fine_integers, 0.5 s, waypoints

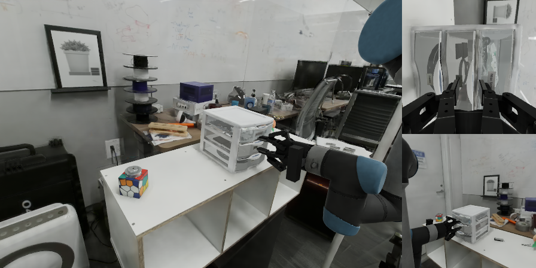R 601 -71 104, 99 -4 -16, 16 0 99, 30. Camera 288 477 375, 70 -60 -39, -63 -77 7
60098,-7054,10426,13431,12948,11028,2977

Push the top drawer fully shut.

60274,-6913,10480,13440,12943,11012,0
